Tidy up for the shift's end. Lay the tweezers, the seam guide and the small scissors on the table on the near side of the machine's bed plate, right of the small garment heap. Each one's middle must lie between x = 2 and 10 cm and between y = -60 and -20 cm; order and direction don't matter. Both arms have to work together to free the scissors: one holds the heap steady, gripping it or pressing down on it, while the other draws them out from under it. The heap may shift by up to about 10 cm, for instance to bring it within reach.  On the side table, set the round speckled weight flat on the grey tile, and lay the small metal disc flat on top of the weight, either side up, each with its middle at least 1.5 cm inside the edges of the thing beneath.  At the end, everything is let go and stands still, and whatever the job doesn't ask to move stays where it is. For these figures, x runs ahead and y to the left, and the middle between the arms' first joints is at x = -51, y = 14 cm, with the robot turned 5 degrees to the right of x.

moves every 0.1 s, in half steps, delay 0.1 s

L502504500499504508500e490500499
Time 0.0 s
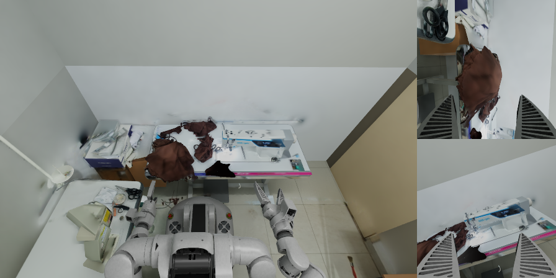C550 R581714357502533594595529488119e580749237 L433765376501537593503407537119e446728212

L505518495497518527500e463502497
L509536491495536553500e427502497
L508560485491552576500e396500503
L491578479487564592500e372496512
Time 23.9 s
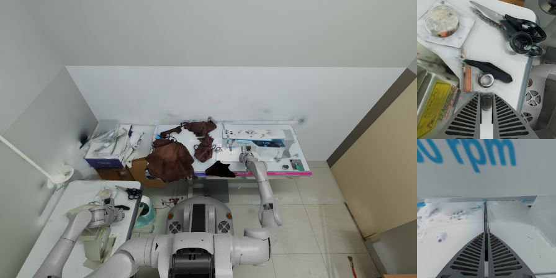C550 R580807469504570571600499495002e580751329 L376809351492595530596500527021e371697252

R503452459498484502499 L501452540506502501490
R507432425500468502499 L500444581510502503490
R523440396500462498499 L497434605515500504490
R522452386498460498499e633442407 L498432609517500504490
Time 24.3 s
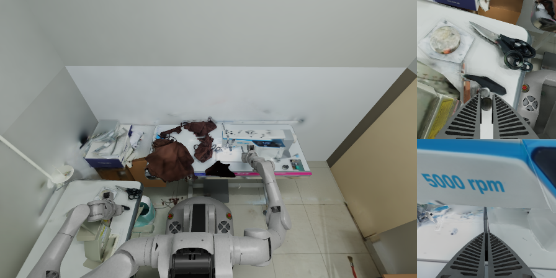C550 R579795461492569572600501510002e589748324 L376800360491594533597500526021e370695256

R519478427498476496499e587454439 L501456568510500503490
R521498471497494494499 L502482528e498488514
R501504492 L501496506
R497502494
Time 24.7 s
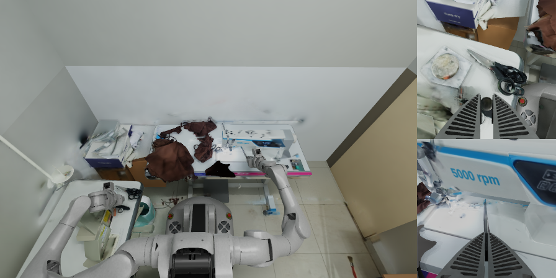C550 R582790450484570569597499523002e604742314 L375793371489591539596500526021e368692262

R495500495
R496500497 L500498504
R500502496
hold
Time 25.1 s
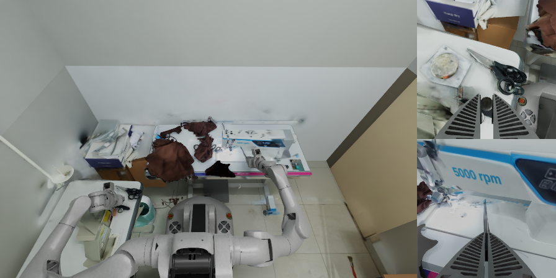C550 R582790449484571569597499523002e604742314 L375793371489592539596500526021e368692262

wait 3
R501504494500494500499 L491500505
R502506488500488500499 L481502508498502500490
R510510485500486498499 L475504511
R512518482498486498499 L473504513
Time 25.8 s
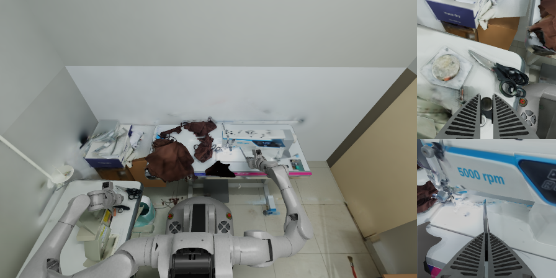C550 R581790448479570568596500529002e606740312 L373793372490592538596500526021e368692263

R512518484498486498499 L475504511498502500490
R512516484500488496499 L475506509496504499490
R512514484500488496499 L475506511
R510518481498486498499 L475506511
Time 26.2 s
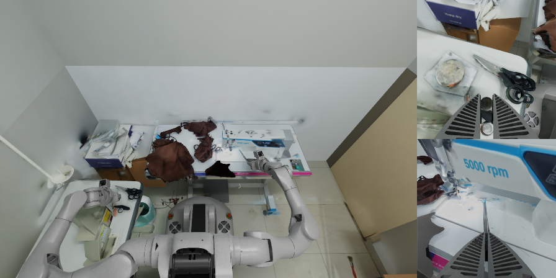C550 R582792445473571566593500538002e610736309 L368794375491592538597500525021e368691267

R512516482498486498499 L477506511496502500490
R514514484498486496499 L477506509
R512514484500486498499 L475506511
R510510487500486498499 L475506509496504500490
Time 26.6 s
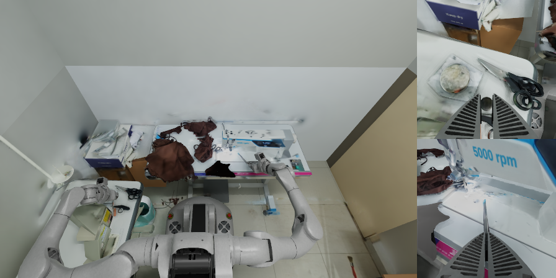C550 R583795441467572561588500547002e613733307 L363795378491593536597500525021e367690271

R512512484500486498499 L475506509
R510512485500486498499 L477506511
R513508488500486498499 L477506509
R510512485500486498499e496506500 L475506509496502500490
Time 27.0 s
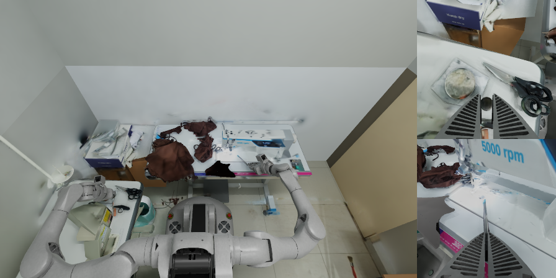C550 R583797437461572557583501556002e614731306 L359796380492593536597500523021e367688275

R511502493502488498499e494508503 L475506509
R504508487500488498499 L475504511496502500490
R506516483498486498499 L477506509
R508512485498484498499 L475506509496502500490
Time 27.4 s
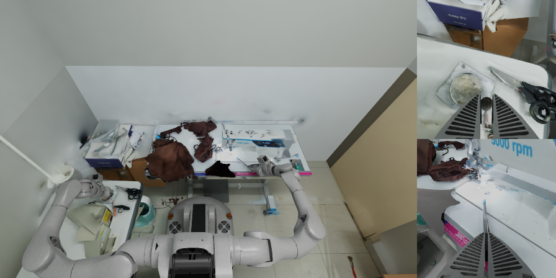C550 R584799434456573553577500564002e614731306 L354796383492594534597500522021e368687280

R509502493502486498499 L475506509
R509500495502486498499 L475504511496504500490
R509504489500486498499 L477506509
R509502493502486498499e489510511 L475504509
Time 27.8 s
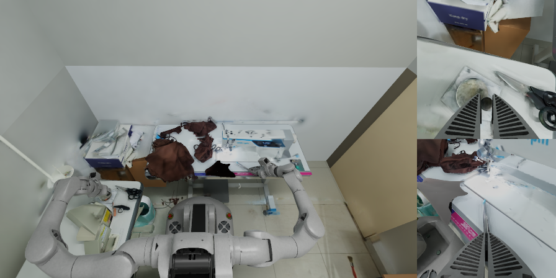C550 R585801430452574547570501571002e614731307 L349797385493594533598500521021e369686285

R507502493502486498499e489512511 L475504509498502500490
R503504492500486500499 L474496517498502500490
R503508492500488500499 L476482533
R504508498502490500499 L475476543506500499490
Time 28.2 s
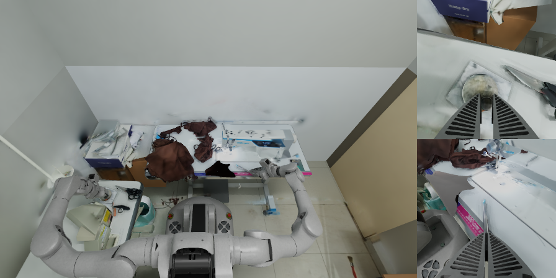C550 R586803427448574542563501577002e613733309 L344802384493596528598501520021e369688290

R504512500502494500499 L481494523
R502514502 L486492520506500499490
R500514502 L494508501
R500512502 L498512496
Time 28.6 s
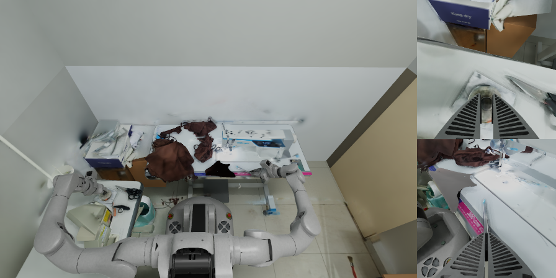C550 R587805427446574541561500579002e612734310 L341801388494595530598500519021e369689292

R502506502500498498529 L498510496500500500516
R502502504500498498529 L500506496500500500516e498510496
R500498504502500498521 L500504496500500500515
hold
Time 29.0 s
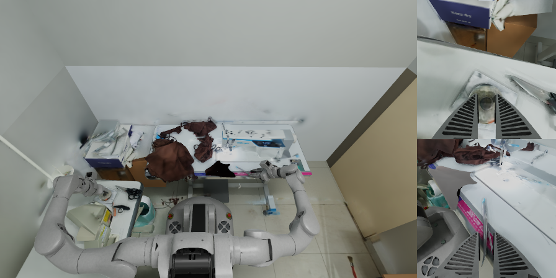C550 R587806427446574540560500580027e611734310 L341803387494595531598500520033e369691291

hold
hold
hold
R502482500 L500480500
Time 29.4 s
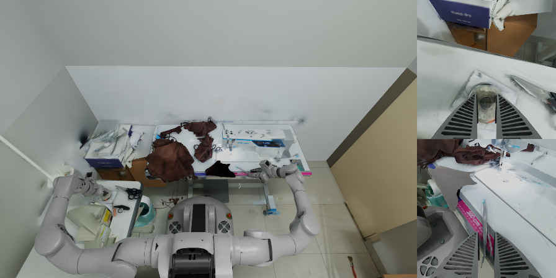C550 R587806427447574541560499580029e611734310 L341803387494595530598500520035e369691291

R500462500 L500460500
R463444513502514504500 L537448503510504503500
R426442521507528505500 L575444505523508503500
R407456514504534503500 L604462491526510499500
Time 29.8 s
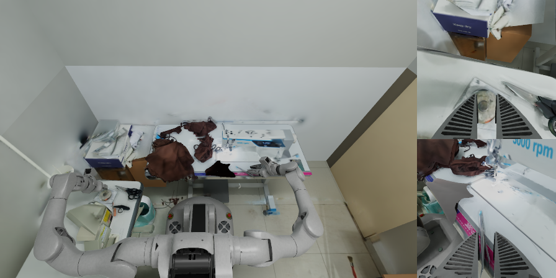C550 R583795431449571548567498575029e613732308 L344791390492592537598501518035e368695285

R406466506502534504500 L609466488524510499500
R402462508505534505496 L606462491524510501500e513540412
R399458513505534507500 L602454497526510501500e516522415
R395454515507532507495 L602460495526510501500
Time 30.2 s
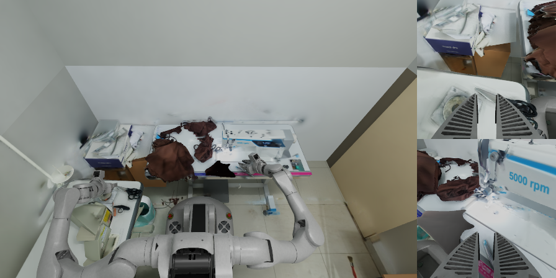C550 R566785436462567563584497554027e610737304 L364780391494583555599500511035e369709266

R394438525509532509500 L600456497526510501500
R393424534511534509500 L599446504528510500500e524514431
R392420536513534510500e346572572 L596442506531508502500e524502433
R422438524511520509500e407534544 L560474498516506500500
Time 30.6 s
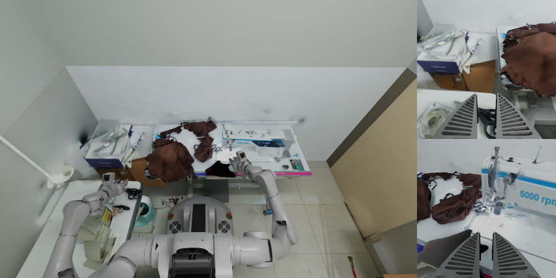C550 R550777440477563574595498532023e591753312 L384769392497570571600501503035e373713253

R457466511507508505500e458510521 L524496495
R485482506
R494490503
R497490504
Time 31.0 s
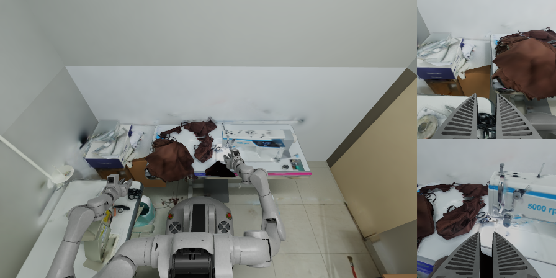C550 R543772442479560577597501525023e581757316 L389767392499567574600500501035e375713249

R497492504
R497492504
R496494502
R498494502
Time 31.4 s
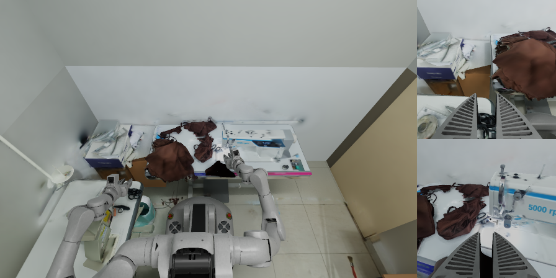C550 R542772442479560577597500526023e581757316 L389767392499567574600500502035e375713249

hold
hold
hold
L499500504e500504502
L499500520505498495500e501514508
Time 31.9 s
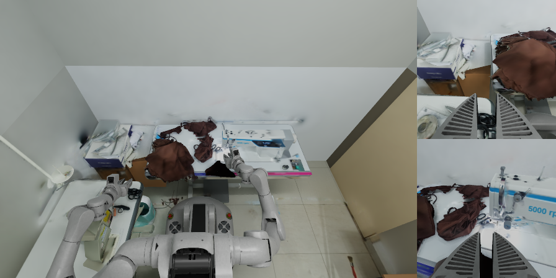C550 R542771443479560578597500526023e581757317 L389767392499567574600500502035e375714249

L498500545511498489500e504530516
L498496567516498484500e505544526
L499490589522498481500e507554537
L507486606526500479500e510564549
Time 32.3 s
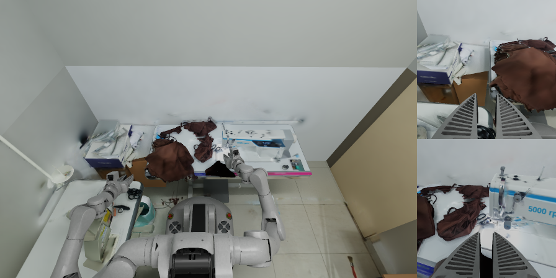C550 R542771443479560578597500526023e581757317 L389768401503561579600492502035e376720253

L517482619528502478500e512570563
L530476629530508480500e515572575
L551472635532514484500e519570586
L575470636531520488500e522564598
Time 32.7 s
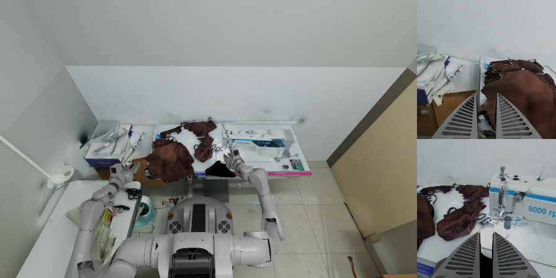C550 R542771443479560578597500526023e581757317 L395768424515546588598479495035e378733265

L603466632531526492500e526556610
L627460627530532498500e529546617
L649458612529536504500e531534621
L667456596528540511500e533522621
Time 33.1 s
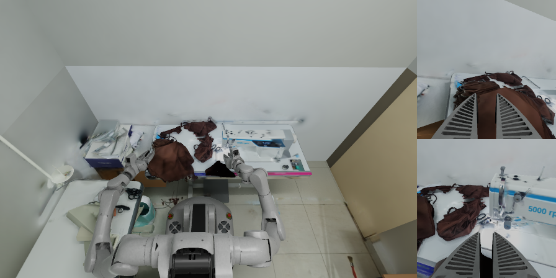C550 R542771443479560578597500526023e581757317 L419766447535528589593479471035e384743286

L677462575524544515500e535510617
L672466553522544517500e534498611
L660472536519542520500e531490599
L640482521517538520500e529486585
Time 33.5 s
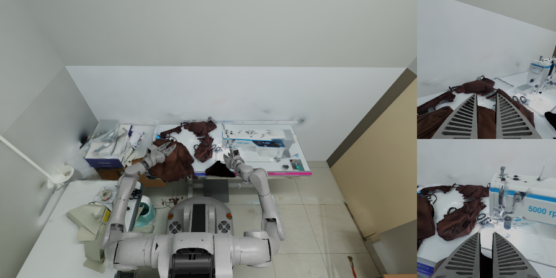C550 R542771443479560578597500526023e581757317 L454763459558522578581495441035e390746307

L612486510514532518500e525484569
L581490504510524515500e518486550
L547492502505514509500e510490531
L519494504502506504500e504494514
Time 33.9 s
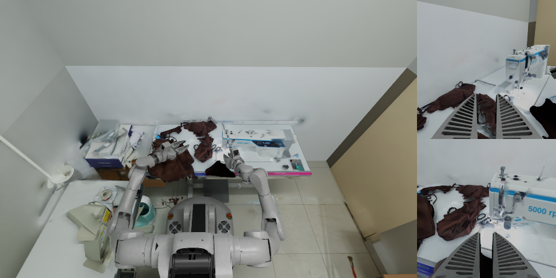C550 R542771443479560578597500526023e581757317 L475762460571524567567509426035e394743319

L504498501
hold
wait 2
R495508505500504500500 L508508503496496502500
R489516511500510500500 L513516506493494505500
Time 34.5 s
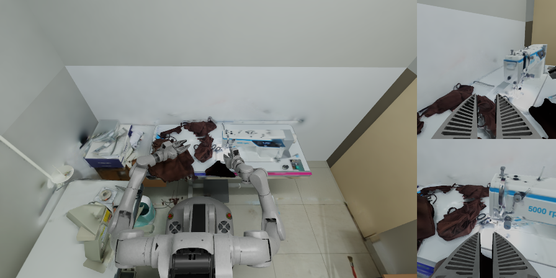C550 R542771443480560578597500525023e580758317 L476762461571524566566510425035e395743321

R486518516502514500500 L515520508491494505500
R486518518502514502500e500502496 L513518510489494505500
R484520518502514502500e510498497 L513518510489494507500
R498518518502516500500 L511516511491492507500
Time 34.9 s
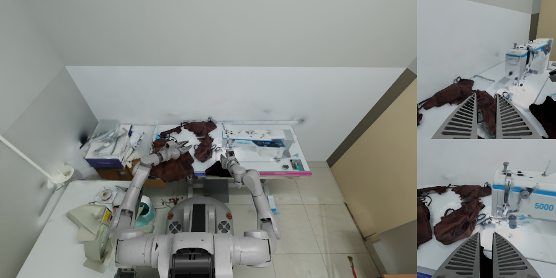C550 R538775445486559580598500517023e576760316 L479766462567532567568508427035e396743323

R492516517502514500500 L511516509491492505500
R488518518502514502500 L515518508491494505500
R486518518502514502500 L515518508491494505500
R488518518502514502500 L513516510491492505500
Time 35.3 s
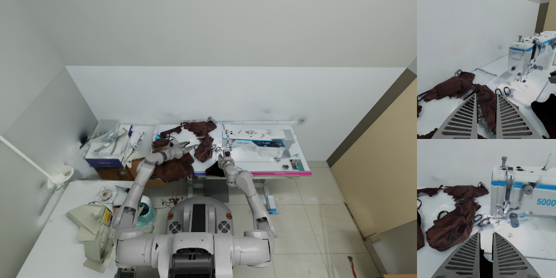C550 R536779448494558581600499508023e572761316 L482770464563539568571506430035e399742326

R488518518502514502500 L513516510489492505500
R488518518502514500500 L513516508489494505500
R486520518500514500500 L513516510491494505500
R486518518502514502500e431510497 L511518511491492507500
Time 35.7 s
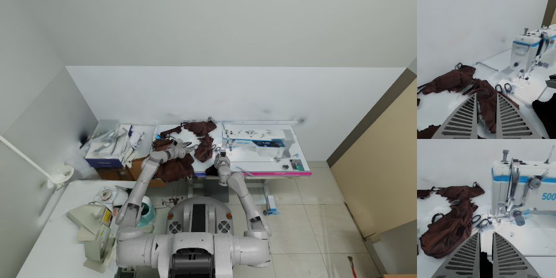C550 R533782451502557582600498499023e564763316 L485773465558546567574504433035e402741331

R488518518502514502500e424510491 L513518508491492507500
R477530509499512504500 L513516508491494505500
R481536506498512502500 L513518508489494505500
R485530510500514502500 L511518511489492505500
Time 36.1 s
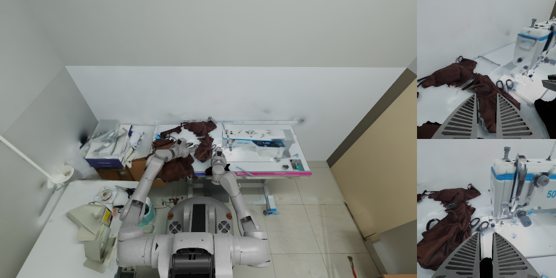C550 R530785455509555583599499490023e552764316 L487777467553552567577503436035e407741335

R490524513500514502500e430498491 L513516510491492505500
R488520516502514500500e422494492 L513518508491494505500
R475532509500514502500 L513518506491494505500
R477538507498512502500 L513516508491492507500
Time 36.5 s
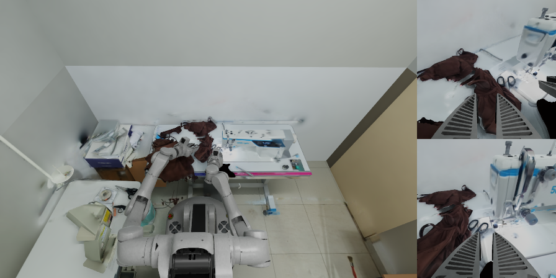C550 R528788458518553583598499480023e541763315 L490781469548559565580501440035e412739340

R485532510498512502500 L515518508489492507500
R490520517502514500500e437482500 L515518508489494505500
R492520519502514500500e434478500 L513516508491494505500
R484528516498512502500 L513516508491494505500
